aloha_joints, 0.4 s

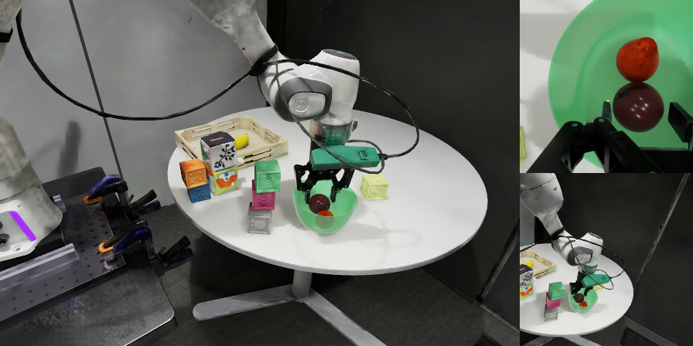R joints -23 43 0 -101 0 144 -83, 601 -255 54, 0 1 -100, -87 49 0, 62. Camera 119 -682 521, 49 69 -53, 82 -57 0
[-0.403, 0.757, -0.002, -1.771, 0.003, 2.512, -1.456, 0.70]

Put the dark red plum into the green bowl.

[-0.398, 0.678, -0.006, -1.793, -0.002, 2.455, -1.445, 0.71]
